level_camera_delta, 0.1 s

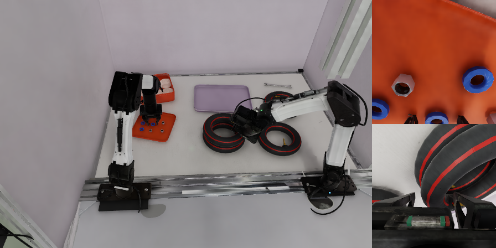R 248 863 807, -8 82 57, -86 -34 37, 66. L -160 923 928, 0 100 -1, 99 0 11, 33. Camera 939, 0 71 71, 100 0 0

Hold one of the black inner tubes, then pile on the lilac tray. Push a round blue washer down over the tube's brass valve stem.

R503506498500500499499 L500500500500500500499
